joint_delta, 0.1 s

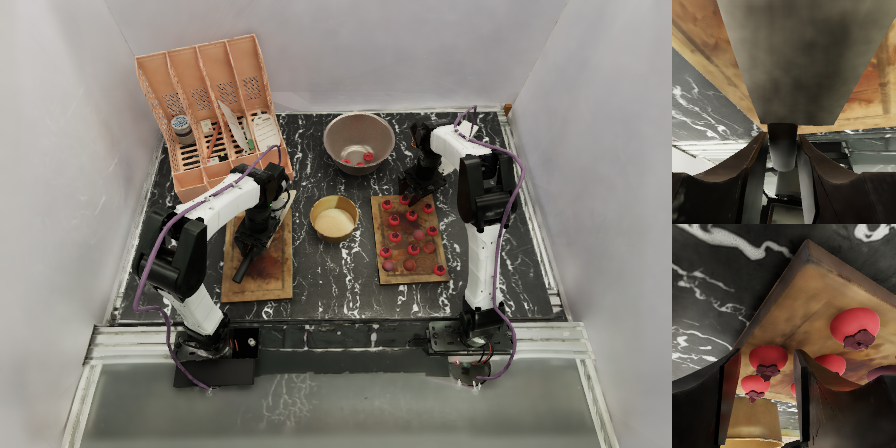R joints 10 127 99 -62 -1 69, 395 -204 32, -2 0 -100, -86 -50 1, 42. L joints -26 96 66 -67 -8 -3, 210 227 86, -4 19 -98, -39 -91 -15, 21. Camera -203 23 971, 48 -1 -88, -4 -100 -1

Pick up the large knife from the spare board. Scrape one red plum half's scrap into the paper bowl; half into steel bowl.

R501498490510501495499 L441447564438396526479
